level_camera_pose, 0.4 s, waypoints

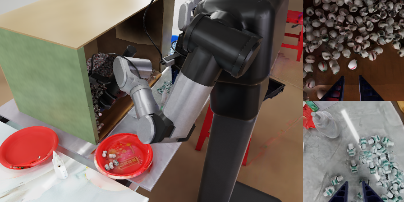R 109 696 1021, -28 94 -19, -55 0 83, 20. L -198 687 825, -51 82 26, 45 -1 89, 21. Camera 747, 0 62 79, 100 0 0
R527674505472594481445500583020 L450672456449582526545499589021

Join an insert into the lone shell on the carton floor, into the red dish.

R525683504473594480441500580020 L447680459449582525544499590020
